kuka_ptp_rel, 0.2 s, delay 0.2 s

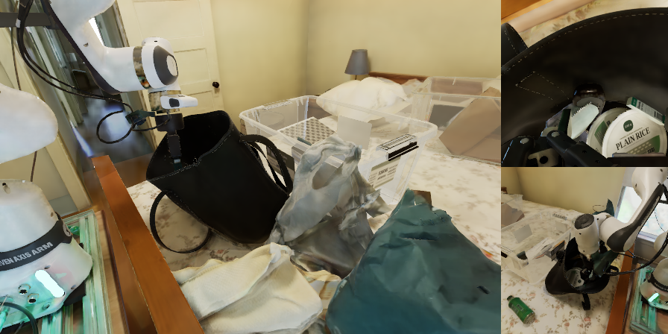R joints -73 28 97 -149 -45 120 73, 345 124 183, -9 -25 -96, 22 94 -27, 88. Camera 193 -550 544, 45 75 -49, 84 -53 -5

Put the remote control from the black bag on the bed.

PTP_REL {A1 3.79, A2 1.13, A3 -5.34, A4 0.85, A5 -1.36, A6 0.24, A7 0.07}
